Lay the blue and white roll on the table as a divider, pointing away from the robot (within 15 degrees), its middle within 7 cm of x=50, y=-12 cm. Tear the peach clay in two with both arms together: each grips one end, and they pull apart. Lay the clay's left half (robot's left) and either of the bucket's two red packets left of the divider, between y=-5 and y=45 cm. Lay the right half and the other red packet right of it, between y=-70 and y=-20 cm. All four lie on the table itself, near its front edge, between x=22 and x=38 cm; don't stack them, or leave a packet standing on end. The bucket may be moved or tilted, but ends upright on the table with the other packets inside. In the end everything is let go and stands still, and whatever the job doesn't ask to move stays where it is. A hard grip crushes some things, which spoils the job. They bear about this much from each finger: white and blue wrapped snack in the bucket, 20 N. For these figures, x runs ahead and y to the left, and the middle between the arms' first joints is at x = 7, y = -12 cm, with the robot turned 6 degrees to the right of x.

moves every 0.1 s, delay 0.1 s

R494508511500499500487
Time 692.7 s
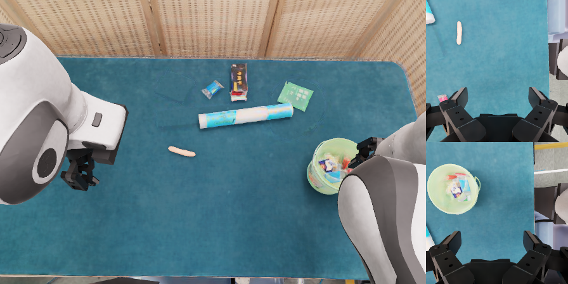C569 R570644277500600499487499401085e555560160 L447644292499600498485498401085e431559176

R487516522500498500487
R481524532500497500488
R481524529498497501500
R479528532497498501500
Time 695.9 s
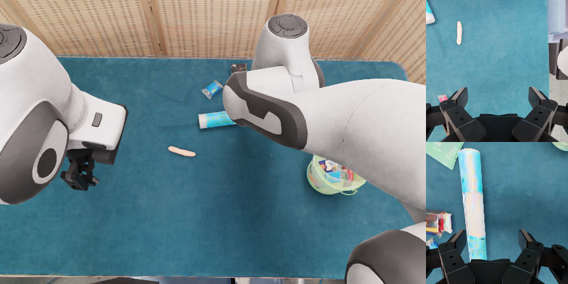C569 R532689342499600500512500401072e555565243 L447644292499600498485498401085e431559176

R492529520
R495528516
R497525513
R497521511500500498500
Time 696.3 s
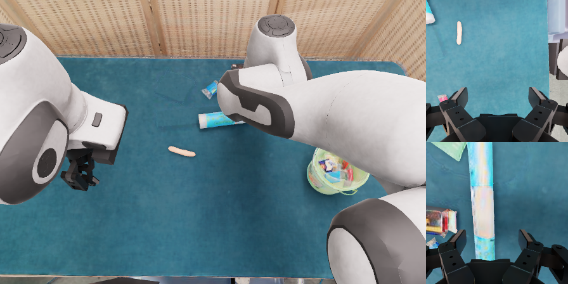C569 R530696347498600500513500401072e554570249 L447644292499600498485498401085e431559176

R498518510
R498516510
R499516510
R499516509
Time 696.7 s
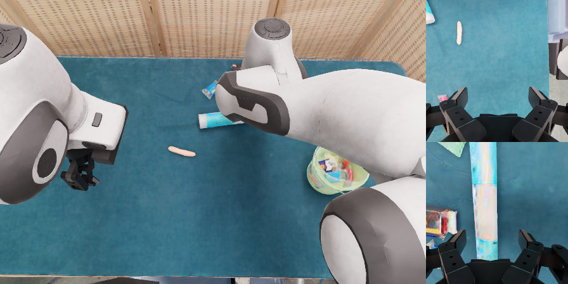C569 R529699348498600499513499401072e554573252 L447644292499600498485498401085e431559176

R499516509
R500514508
R501511507
R501509506
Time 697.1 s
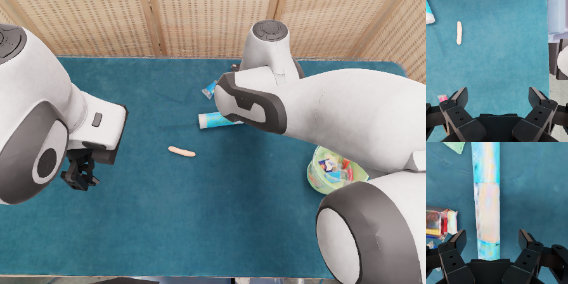C569 R528702350498600499514499401072e554575254 L447644292499600498485498401085e431559176

R502507505
R502507505
R502507505
R501507504
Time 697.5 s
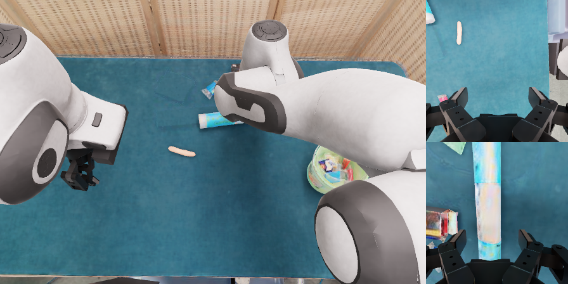C569 R528702350499600499513500401072e554575254 L447644292499600498485498401085e431559176

R500505503
R500503502
hold
hold
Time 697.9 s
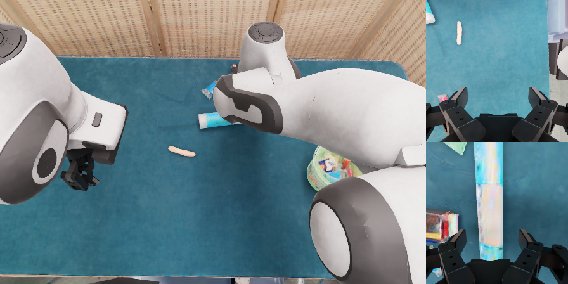C569 R528704351500600500513500401072e553576256 L447644292499600498485498401085e431559176

R501498500
R501498499
R500499498
R500499498
R500499498
R500499498
R500499498
R500499498
R500508500
R500518501
R500528502
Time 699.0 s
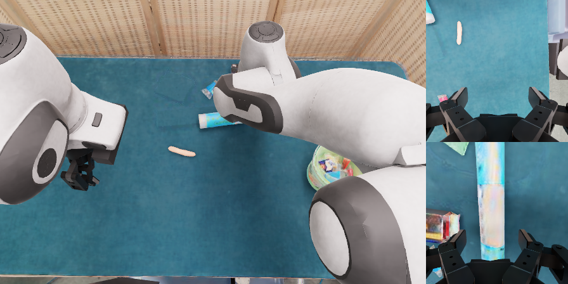C569 R528704351500600500513500401072e553577256 L447644292499600498485498401085e431559176

R500535503
R500532503
R500525504
R499515505
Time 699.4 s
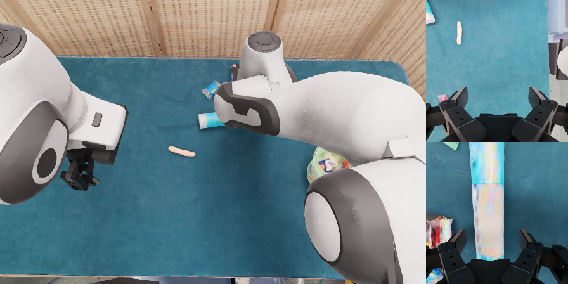C569 R529712351500600499513499401072e553580259 L447644292499600498485498401085e431559176

R499508506
R499504507
R499503506
R499504506
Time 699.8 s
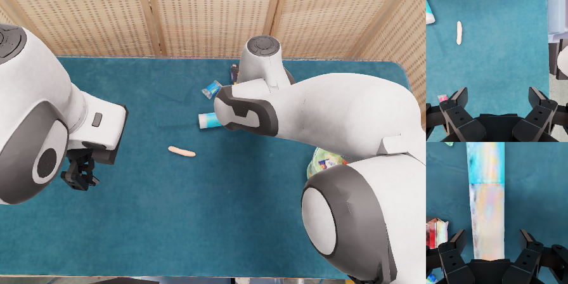C569 R529714351500600499513499401072e553581260 L447644292499600498485498401085e431559176

R499505505
R500505505
R500505505
R500505505501501500460
R499505505501501500460
R499505505500501500460
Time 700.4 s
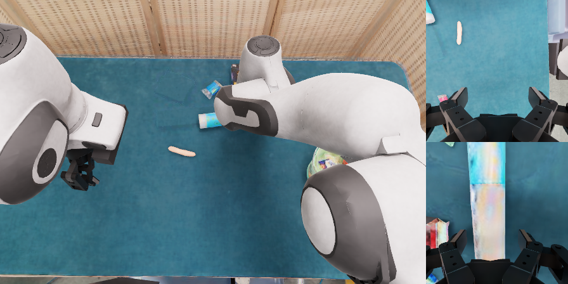C569 R529715351500600499513499401063e553582260 L447644292499600498485498401085e431559176

R499504504500500500460
R499503502500500500460
R500503500500500500463
R500503499500500500463
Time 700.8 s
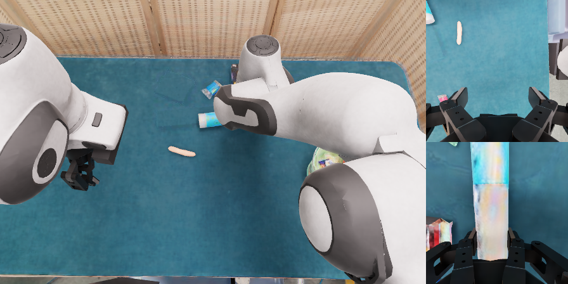C569 R528715352500600500513500401037e552582261 L447644292499600498485498401085e431559176

R500503499499500500463
R500503499
R500503499
R500503499
R500503499
R500493499
R500483499
R500463499
R500443499
R500445498
R499453494
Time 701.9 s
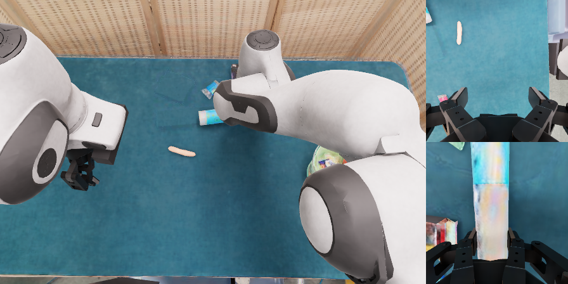C569 R529711354501600500512500401037e552581260 L447644292499600498485498401085e431559176

R498466490
R498478488
R498484487
R498485487
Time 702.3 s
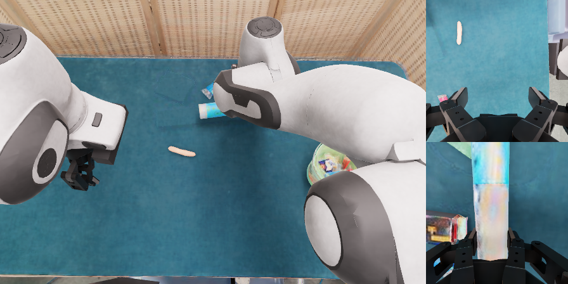C569 R529704355502600500512500401037e553578257 L447644292499600498485498401085e431559176

R498485489
R499486491
R500489494
R502494497
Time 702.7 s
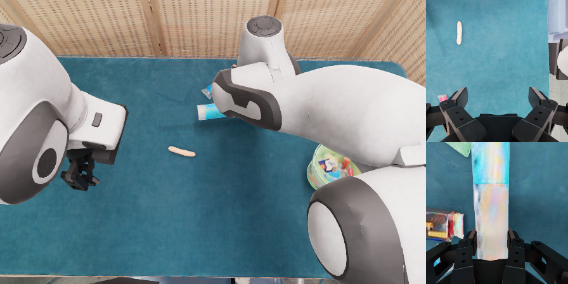C569 R528701352501600499512499401037e553576256 L447644292499600498485498401085e431559176

R502499499
R502503501
R501505503
R499504503
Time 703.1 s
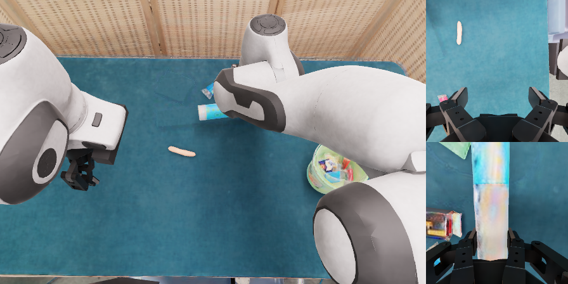C569 R529700351500600499512499401037e553575254 L447644292499600498485498401085e431559176

R498503504
R497503504
R498503504
R499503504
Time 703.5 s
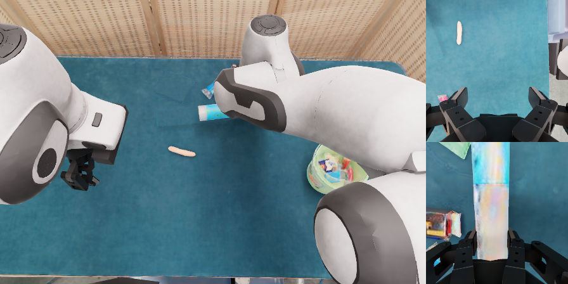C569 R529700351500600499513499401037e553575254 L447644292499600498485498401085e431559176

R499503505
R499503505
R499502505
R499501504
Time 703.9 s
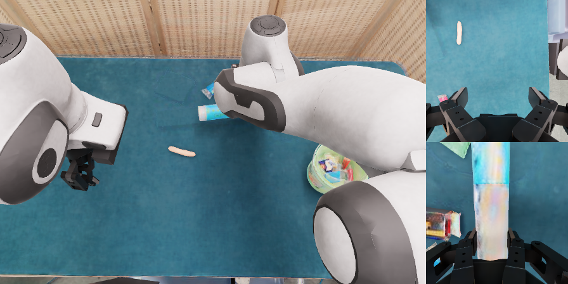C569 R529700351500600499513499401037e553575254 L447644292499600498485498401085e431559176

R500500503
hold
hold
hold
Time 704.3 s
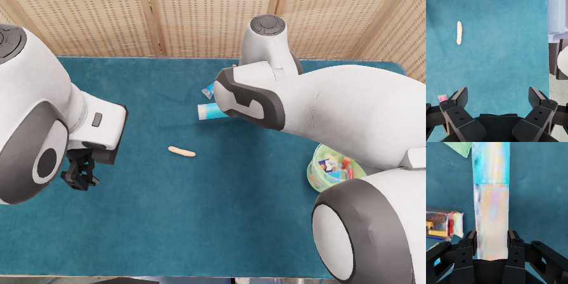C569 R528701352500600499512499401037e553576255 L447644292499600498485498401085e431559176

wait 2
R496500490500492500490
R491500482500484500490
R487500474500478500490
R485499468501475500490
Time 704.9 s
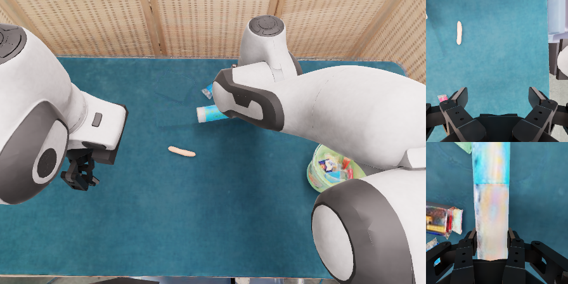C569 R527701351499600499521499402037e553575255 L447644292499600498485498401085e431559176

R487497464501474499490
R491493462501473498490
R494491462501472497490
R495490463502472497490
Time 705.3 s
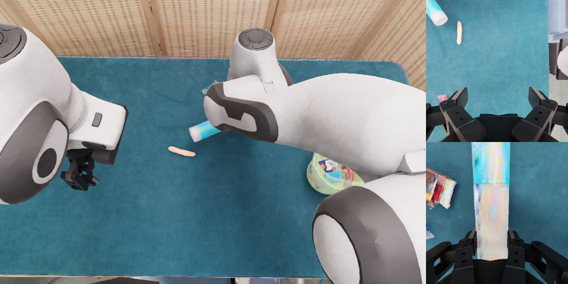C569 R520703344498600498546500411037e553574253 L447644292499600498485498401085e431559176

R496490464502472497490
R496491464502472498490
R496492464502472498490
R496493464502472497490
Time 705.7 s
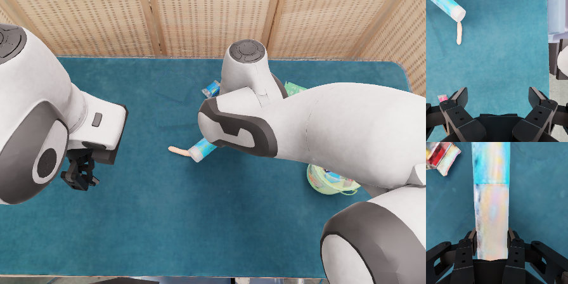C569 R516703336497600498568501427037e553571249 L447644292499600498485498401085e431559176

R496493465502472497490
R496493465502472497490
R496493465502472497490
R497493465502472497490
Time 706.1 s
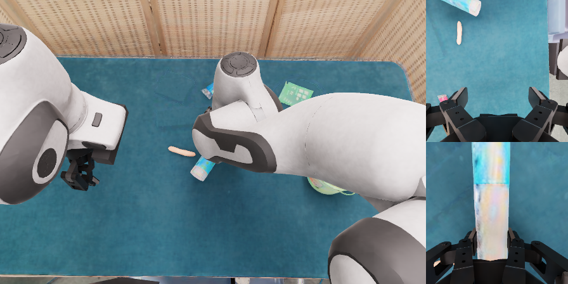C569 R511703329497600498586501449037e553568246 L447644292499600498485498401085e431559176

R497493465503472497490
R497493464503472497490
R496499464503472497490
R496504463503472497490
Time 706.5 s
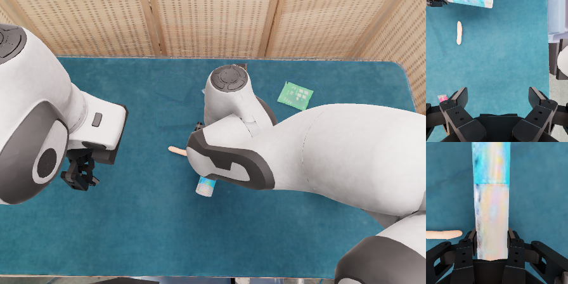C569 R507703322497600498596502471037e553566244 L447644292499600498485498401085e431559176

R500512471502479497490
R504517479502486497490
R508518486502492497490
R507518492502494498490
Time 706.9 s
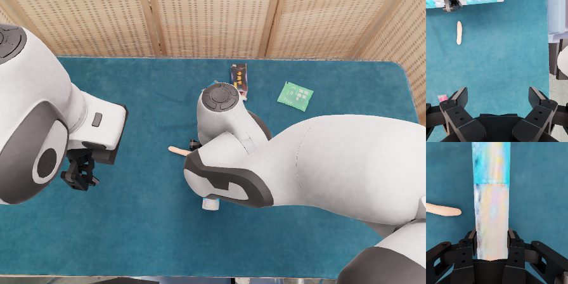C569 R504706314499600499600501493037e552566243 L447644292499600498485498401085e431559176

R506518494501496498490
R505517495501497499490
R504516496501497498490
R503515496501497498490
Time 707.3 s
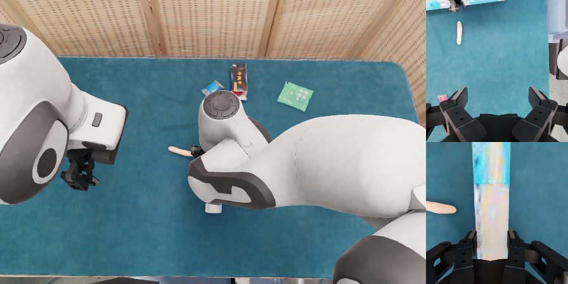C569 R505710312498600499600502496037e552567245 L447644292499600498485498401085e431559176

R502514496501497498490
R501513496501497498490
R501510497502498498490
R502507498502498498490
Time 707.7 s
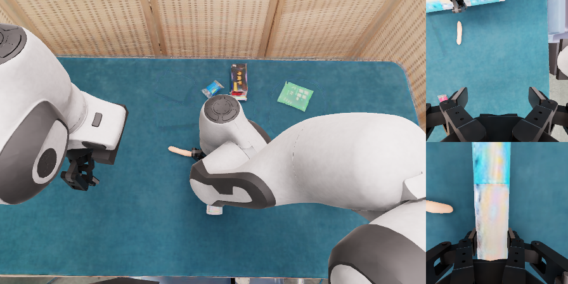C569 R505713312498600499600502498037e552568246 L447644292499600498485498401085e431559176

R502505498
R503504498
R503503498
R503503498
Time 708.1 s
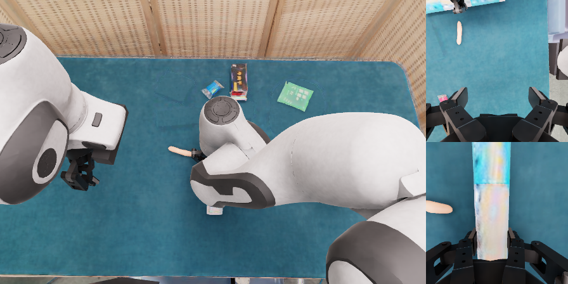C569 R505714312498600499600502499037e552569247 L447644292499600498485498401085e431559176

R502503497
R501502497
R500501497
R500501498
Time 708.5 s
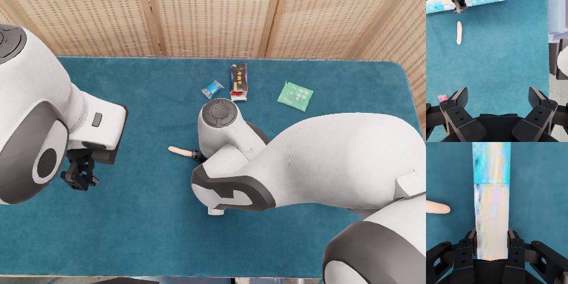C569 R505715312500600500600500500037e551569247 L447644292499600498485498401085e431559176

R500501498
R501501498
R501501498
R501501498
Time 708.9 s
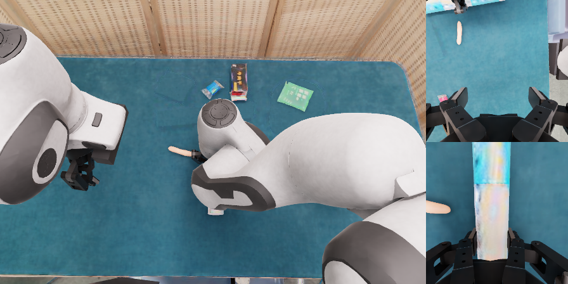C569 R505715312500600500600500500037e551569247 L447644292499600498485498401085e431559176

R501501498
R501501498
R501501498
R501501498
R501501498499500500529 L502508505500500499460
R501501498499500500529 L504516511500501497460
R501486498499501500529 L506521514500501497460
R500470499499502500521 L507525515499502496476
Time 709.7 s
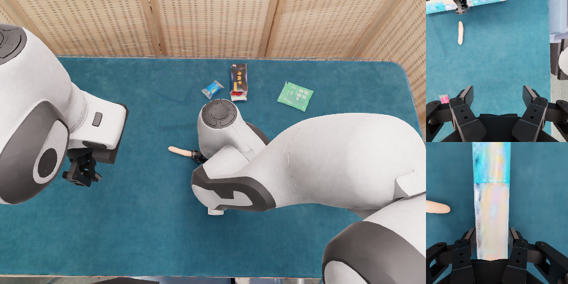C569 R505715312500600500600500500051e551569247 L447644293499600499485499401061e431559177

R500454500500502500509 L508526514498502495491
R501452500 L508522511498502495500
R502449500498508501500 L509524513498502495500
R503451498497515502500 L510526515498502494500
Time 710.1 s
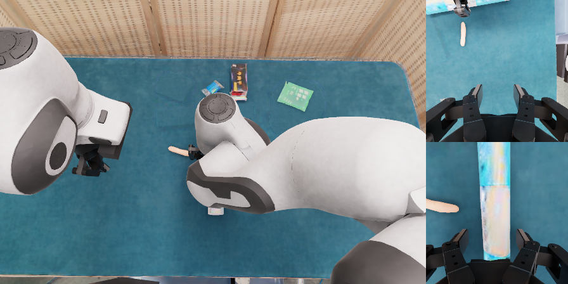C569 R504708313500600501600500496066e552566243 L448650297501600499484499401045e432557182

R503462498496521504479 L512530518498503494500
R502473498495525504479 L513533519498503493500
R500483498495527504480 L513535520498503493500
R498490497494528505500 L513535520498503494500
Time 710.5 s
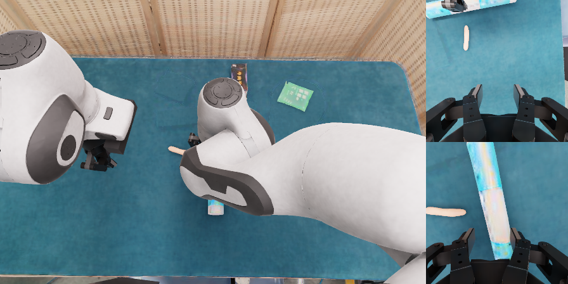C569 R503699314497600500597503476047e552562237 L450656301505600498483499401045e432554189

R497492498495528505500 L512534521498503494500
R497492500495528505500 L512533521498503494500
R497492501495528505500 L512532522498502494500
R496493503495528506500 L512531523498502494500
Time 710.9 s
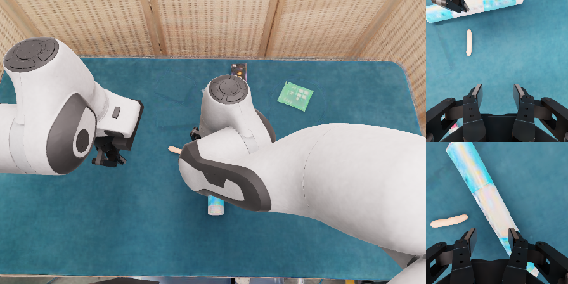C569 R502698313493600498588505452045e552562236 L452663305509600497481499402045e432552198

R496493504496528506500 L512531524498502494500
R495493505496528506500 L512532525498503494500
R495493505497528506500 L511532525498503494500
R494494504496528506500 L511533526498503494500
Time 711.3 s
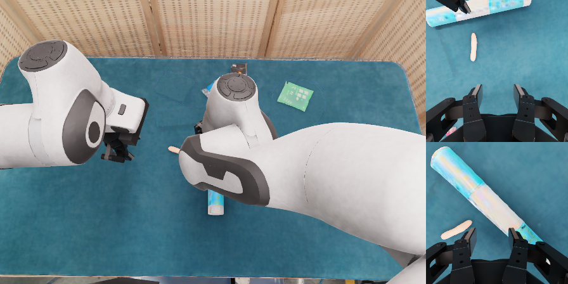C569 R502698314487599497568506427045e552562236 L455672310514599496479499402045e434551210

R494495504496528506500 L511533526498502494500
R494495503496527506500 L511533526499502495500
R493496503497527506500 L510533526499502495500
R492496502497528506500 L510533525499503495500
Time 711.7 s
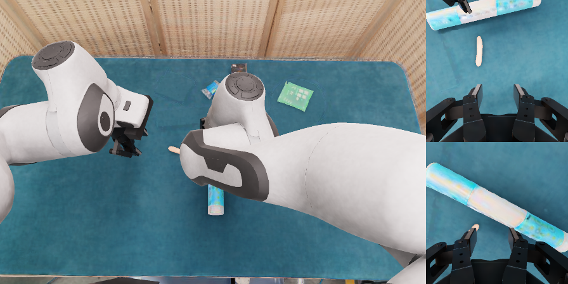C569 R501697315482598498544506410045e552562236 L457680315519598495477499403045e436552221

R492496502497528506500 L510533525499503495500
R492496502496528506500 L509533525499502495500
R492496502496527506500 L511533523499502496500
R492495503497527506500 L513533521499502496500
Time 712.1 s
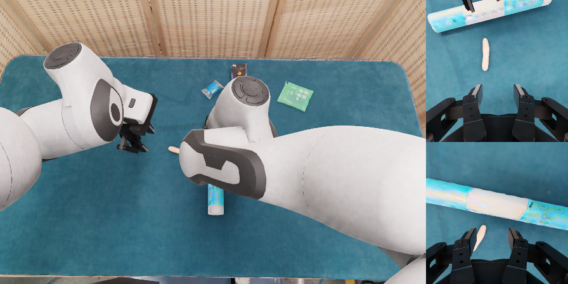C569 R499698316477597501516505401045e552562236 L459687320524597493475499403045e438554232

R492495503497528506500 L517533517500502497500
R492496502497527506500 L520531513
R494496501497519504500 L517524510
R490499502498513503500 L515519508
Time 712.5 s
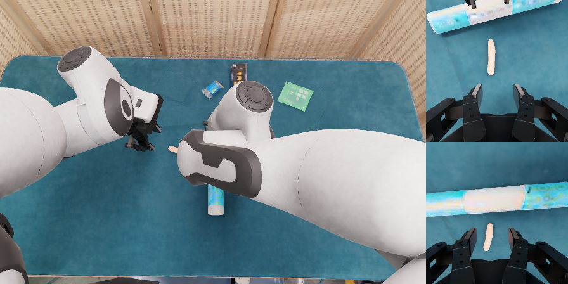C569 R498698317474596505488502401045e551562236 L463695324526596492474499403045e441556240

R487502503499508503500 L512515507
R484504504499506503500 L510513507500500498500
R483506504499505503500 L509512506
R484507505499504503500 L508512506
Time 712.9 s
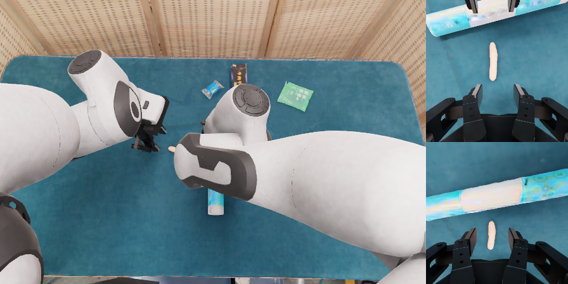C569 R496698317474596507479502402045e550562237 L466698324527596492474499403045e442558243

R484507506499503503500 L508512506
R485506508499503503500 L508512506
R485506509499503503500 L508512506
R486505509499503502500 L508511506
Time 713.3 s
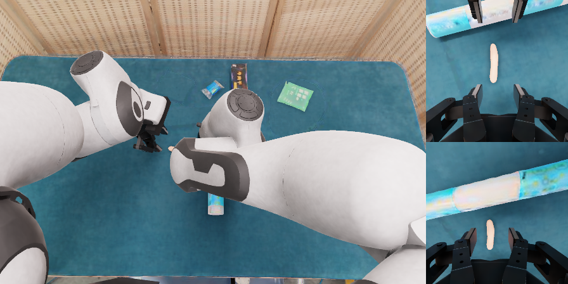C569 R494700317474596508476501403045e549563238 L466699324527596491474499403045e443558244

R488503508499502502500 L507510505
R489501508 L506509505
R491500507 L505508505
R493499507 L505508505
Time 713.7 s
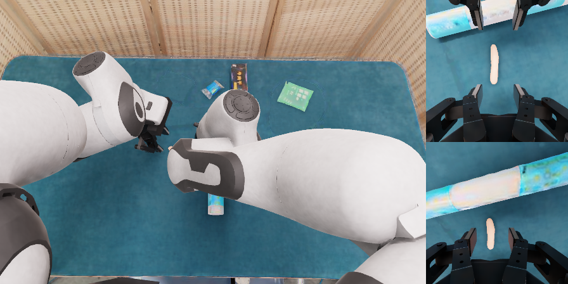C569 R492702318474596508474501404045e548564239 L467699324527596491474499403045e443559245

R493499507 L505508505
R493499507 L504507505
R494499506 L503506503
R495500503 L502503502
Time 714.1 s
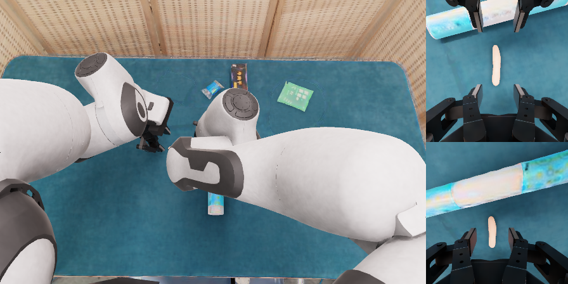C569 R491701319473596509474501404045e548564240 L468701325528596492474499403045e444559247

R497501501
R498500499
R499499498 L499497500
R500499498 L499498499
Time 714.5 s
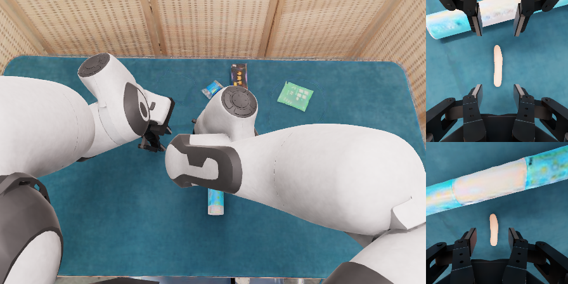C569 R490702320472596508473500404045e547565241 L469702326528596492474499403045e444560248

R501498498 L499498499
R501498499 L499498499
R501498499 L499498499
R501498499 L499498499
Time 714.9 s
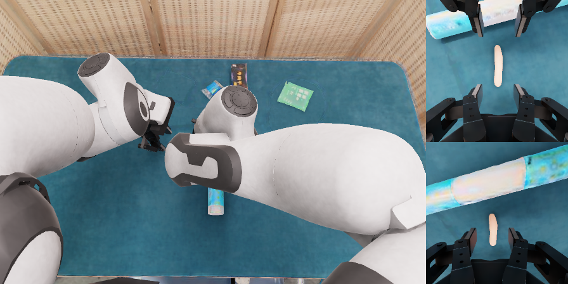C569 R490702320472596508473500404045e547565241 L469702326528596492474499403045e444560248

R501498499 L499498499
R501498499 L499498499
R501498499 L499498499
R498510500 L502509498
R496519501 L505518497
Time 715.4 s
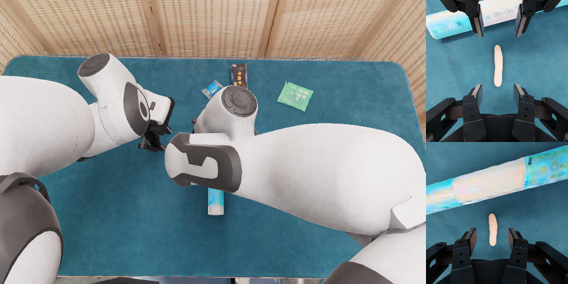C569 R490702320472596508474500404045e547565241 L469702326528596492474499403045e444560248

R494526502 L507526496
R494525503 L506526496
R494526506 L506527496
R495524508 L505525497
